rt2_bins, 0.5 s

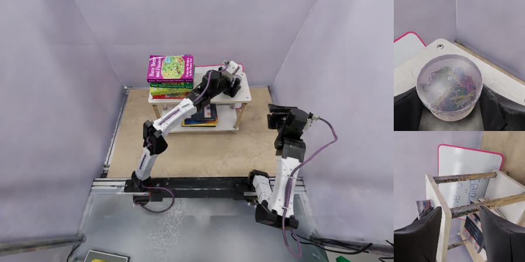R 263 -338 356, 90 -24 -37, -41 -16 -90, 48. L 429 -186 368, 65 -75 -10, -76 -65 0, 66. Camera -176 -3 952, 49 1 -87, 0 -100 -1

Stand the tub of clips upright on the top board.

0 128 128 128 128 128 128 116 128 128 128 128 128 127 67
